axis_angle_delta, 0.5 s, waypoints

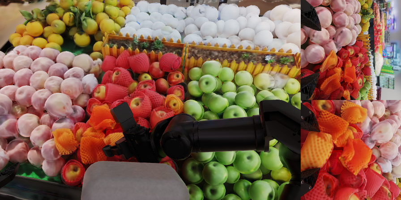R 402 140 165, 43 52 -74, 75 -66 -2, 75. L 267 440 214, 89 -36 -26, -38 -93 0, 92. Camera -18 -56 918, 63 12 -76, 19 -98 0

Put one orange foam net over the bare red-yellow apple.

right position: 12.0 -6.8 6.9; rotation: 0.22 -0.05 -0.97 18.0; gripper: 6.9
